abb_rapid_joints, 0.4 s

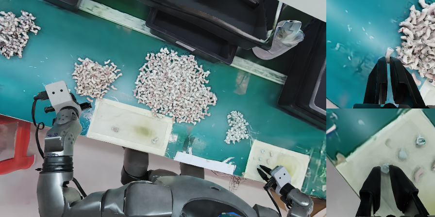R joints 34 -53 -24 15 10 -17 65, 88 -335 13, 35 40 -85, 77 -64 1, 12. L joints 30 58 27 -5 -86 39 23, 158 397 37, 45 31 -83, 57 -82 0, 5. Camera 162 241 735, 6 -20 -98, 27 -94 20
T_ROB_R: MoveAbsJ [33.6,-52.6,-23.9,14.6,9.6,-16.7,64.6], vmax, fine, tool0;
T_ROB_R: g_MoveTo 12.2;
T_ROB_L: MoveAbsJ [29.7,58.1,27.4,-4.7,-86.1,38.7,23.2], vmax, fine, tool0;
T_ROB_L: g_MoveTo 4.9;

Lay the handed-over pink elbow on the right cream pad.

T_ROB_R: MoveAbsJ [35.7,-53.1,-25.3,11.5,10.6,-15.0,64.6], vmax, fine, tool0;
T_ROB_R: g_MoveTo 21.3;
T_ROB_L: MoveAbsJ [32.3,58.9,28.3,-5.9,-86.3,39.5,19.4], vmax, fine, tool0;
T_ROB_L: g_MoveTo 2.0;
